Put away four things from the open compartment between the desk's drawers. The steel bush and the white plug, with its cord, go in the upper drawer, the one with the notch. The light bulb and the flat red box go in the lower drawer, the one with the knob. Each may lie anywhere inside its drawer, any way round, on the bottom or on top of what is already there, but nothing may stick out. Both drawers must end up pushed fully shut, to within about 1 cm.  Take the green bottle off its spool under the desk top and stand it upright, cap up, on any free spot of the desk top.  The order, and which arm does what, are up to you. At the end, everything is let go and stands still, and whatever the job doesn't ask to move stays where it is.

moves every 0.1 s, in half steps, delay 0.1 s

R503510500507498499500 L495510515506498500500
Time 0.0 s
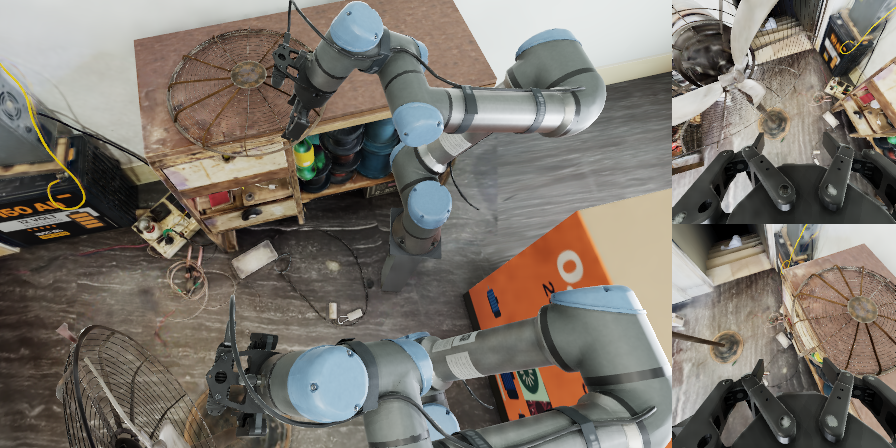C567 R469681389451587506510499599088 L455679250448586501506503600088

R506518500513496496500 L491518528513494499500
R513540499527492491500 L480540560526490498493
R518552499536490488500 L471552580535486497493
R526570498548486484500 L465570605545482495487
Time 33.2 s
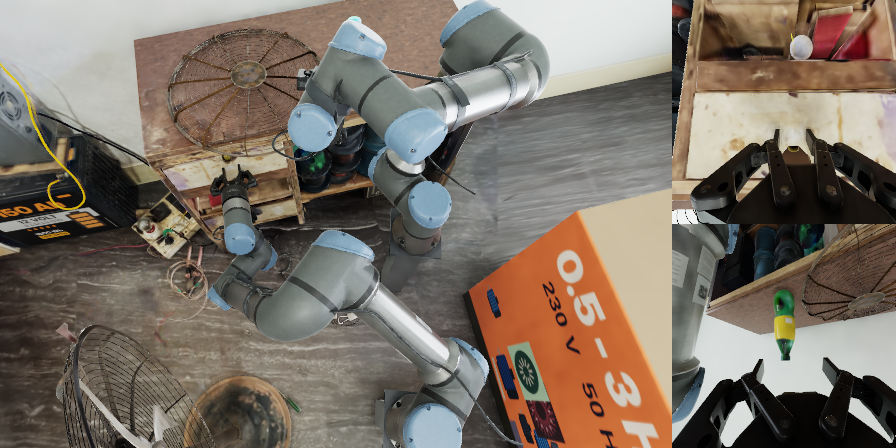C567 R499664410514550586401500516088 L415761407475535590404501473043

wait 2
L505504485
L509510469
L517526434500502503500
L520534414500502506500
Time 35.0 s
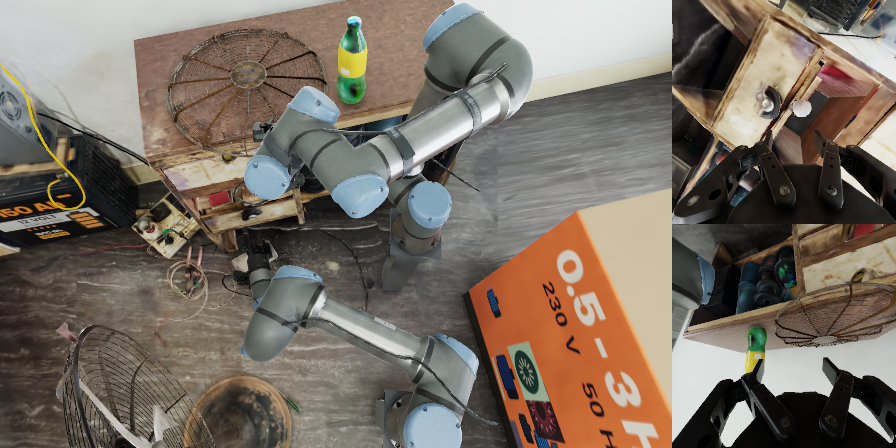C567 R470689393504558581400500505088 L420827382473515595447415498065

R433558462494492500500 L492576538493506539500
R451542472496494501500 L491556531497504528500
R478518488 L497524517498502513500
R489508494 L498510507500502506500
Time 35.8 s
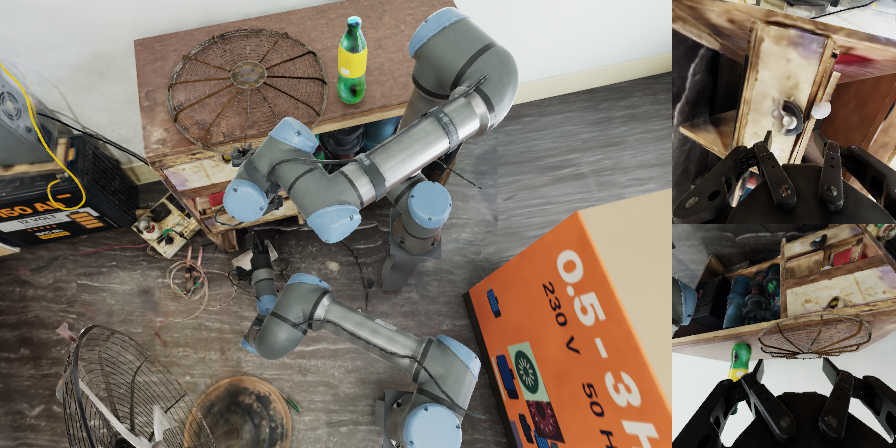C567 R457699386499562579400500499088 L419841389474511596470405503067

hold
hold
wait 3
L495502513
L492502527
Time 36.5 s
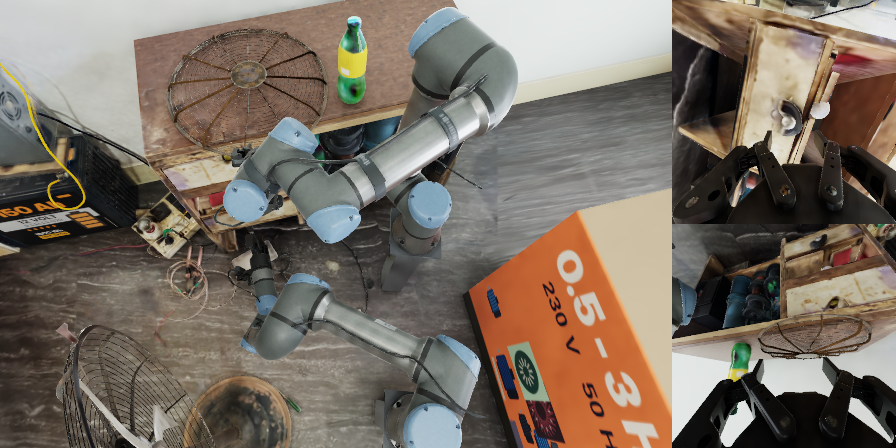C567 R457699386499562579400500499088 L418841389474511596470405503067

L486504549
L486510561
L486510563
L490510556
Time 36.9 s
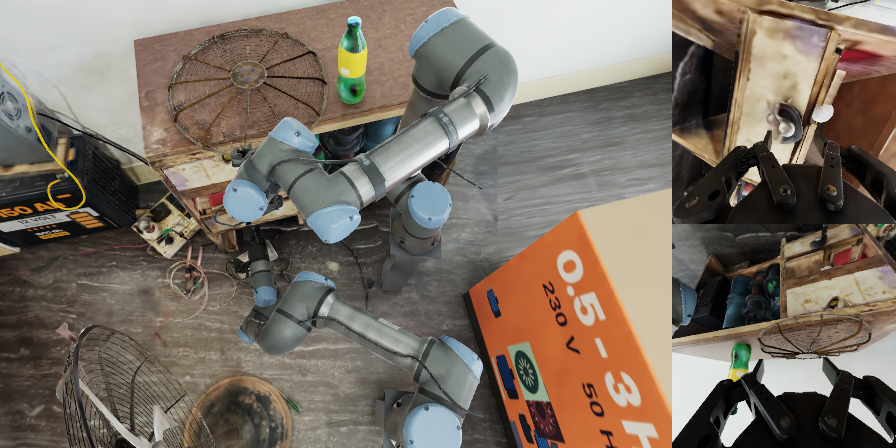C567 R457699386499562579400500499088 L415841397474511596470405503067

L492510544
L494510537
L497508520500500500495
L501506507500500500495
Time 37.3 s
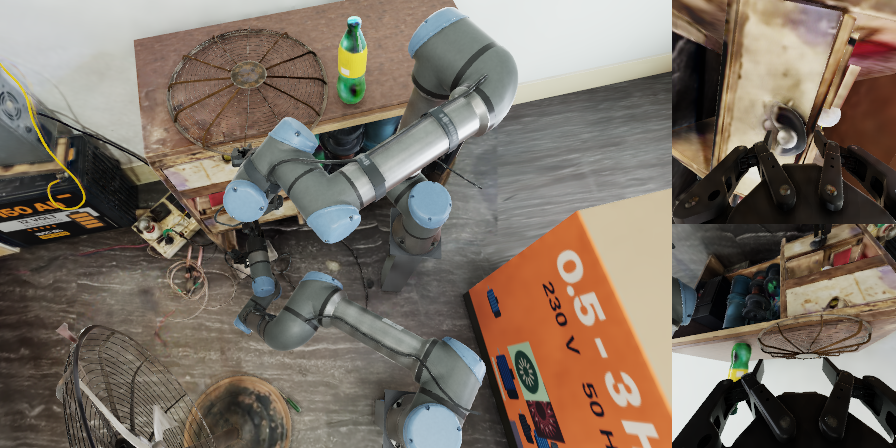C567 R457699386499562579400500499088 L413841405474511596470405503067

L503506497500500500470
L503504497500500500474
L503504497500500500475
L503500494500498500484
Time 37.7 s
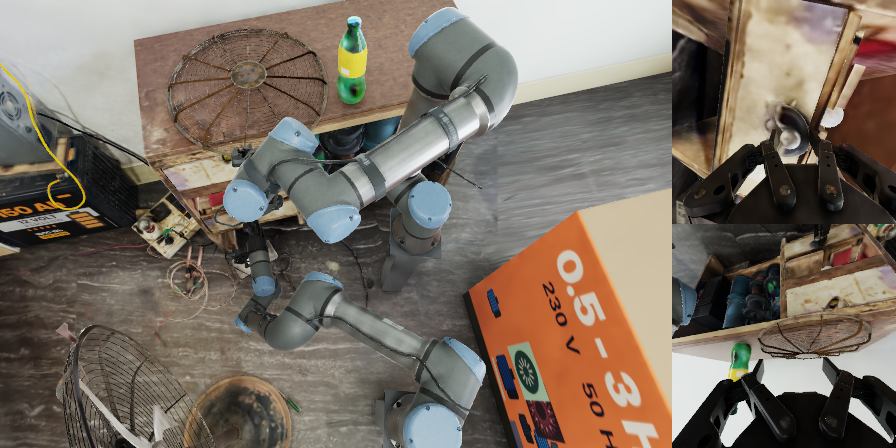C567 R457699386499562579400500499088 L414843405474511596470405503053

L503500497500500500484
L502500496500500500484
hold
hold
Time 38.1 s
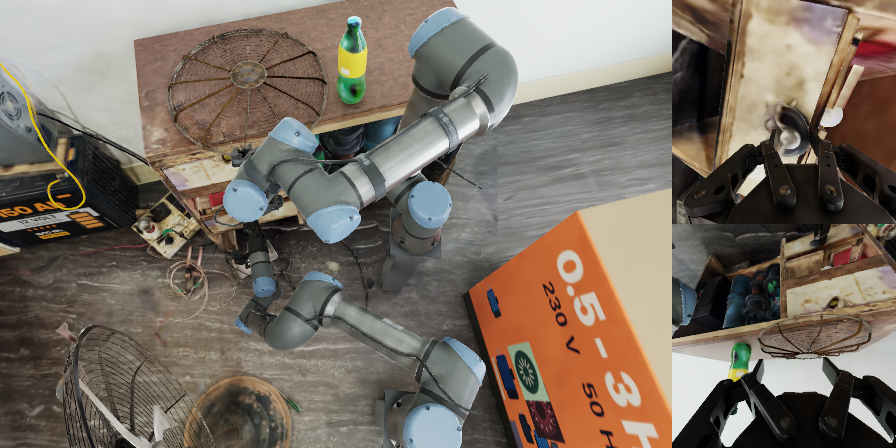C567 R457699386499562579400500499088 L414843405474511596470405503053

hold
R492516500 L505500485
R482532498501498499500 L509500469
R459564498501494499500 L520500437
R444584496501490499500 L524500418
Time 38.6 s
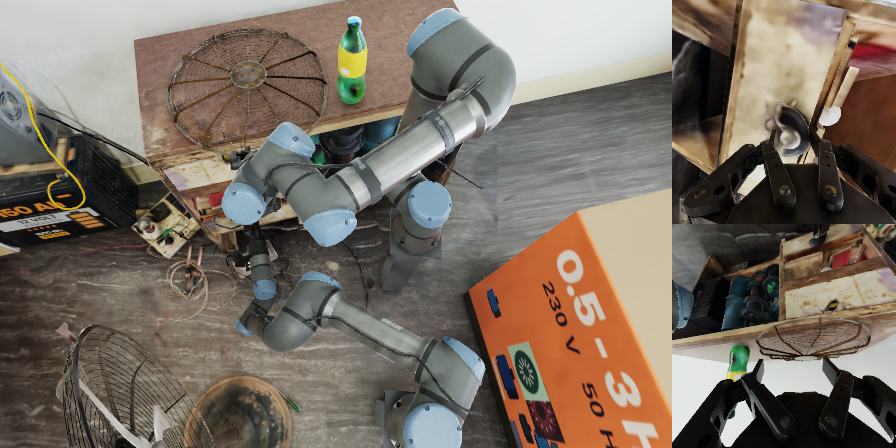C567 R455703385499561579400500499088 L415843401474511596470405503053

R427608496501488501500 L528500399
R422616494503488500500 L529502395
R420622494503488500500 L532502392
R420624494501488499500 L532500392
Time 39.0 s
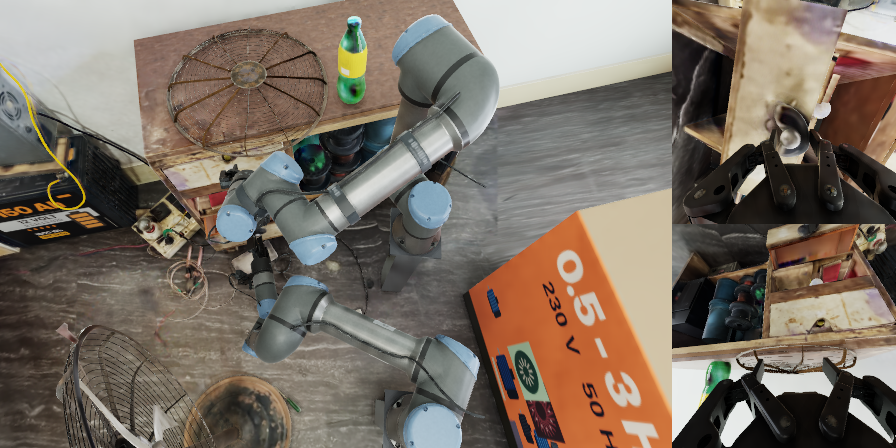C567 R442722384493560579400500491088 L420843383474511596470405503053

R418624495503488500500 L531500390
R418624495503488500500 L531500390
R419624500503486500500 L531500393
R422626503503486500500 L531500393
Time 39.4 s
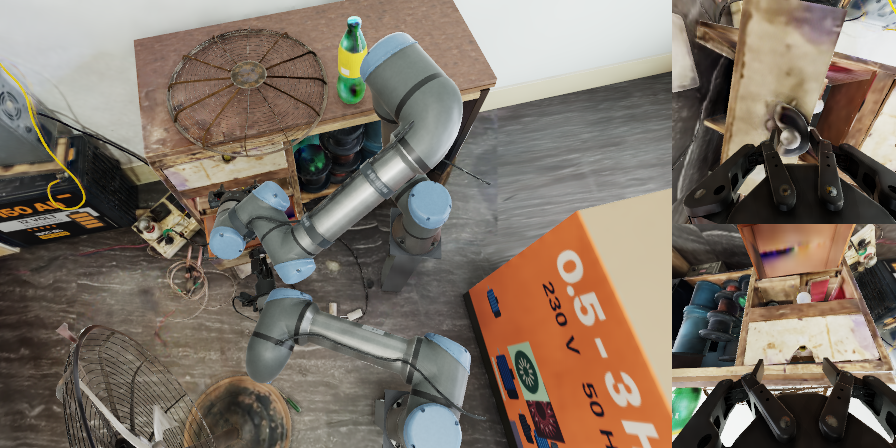C567 R427745383487559580401500484088 L425843363474511596470405503053

R425628511503486500500 L529500397
R428628514503486500500 L528500399
R430628523503484500500 L521500424
R432628524504482502500 L517500442
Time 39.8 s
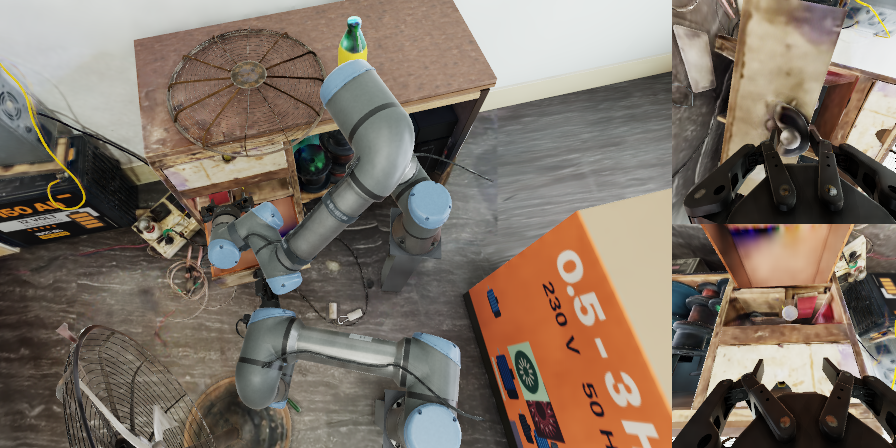C567 R413768385479558579403500475088 L430843344474511596470405503053

R437628527507486502500 L508500473
R440626524511488503500 L505500487
R444618520514494503500
R447610517517496506500
